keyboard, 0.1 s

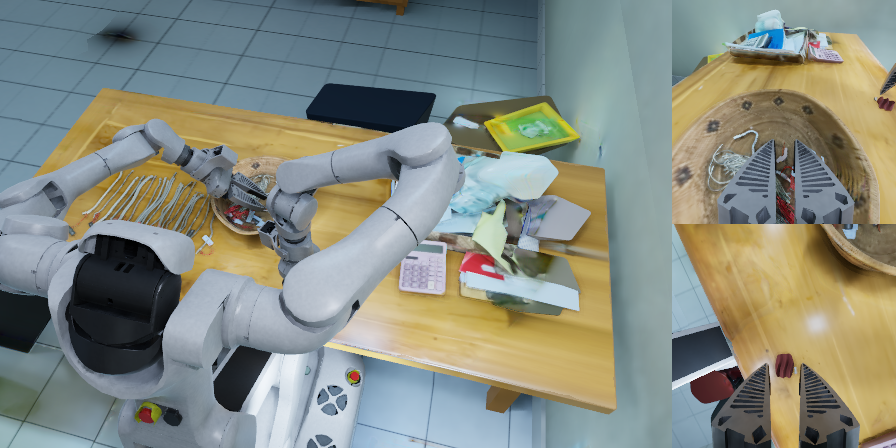R -93 1101 623, 0 100 0, 59 0 81, 52. L -217 1104 909, 71 71 -3, -4 0 -100, 31. Camera 1150, 0 80 60, 100 1 0

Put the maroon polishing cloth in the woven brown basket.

L> r2
